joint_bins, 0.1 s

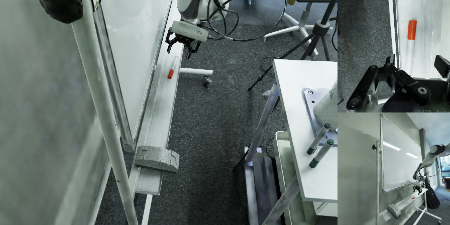R joints -30 34 3 -117 36 157 36, 561 -277 80, 27 14 -95, 96 -13 25, 74. Camera 513 692 846, 6 -65 -76, -100 -9 0

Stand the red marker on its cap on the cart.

128 130 128 129 128 129 129 216
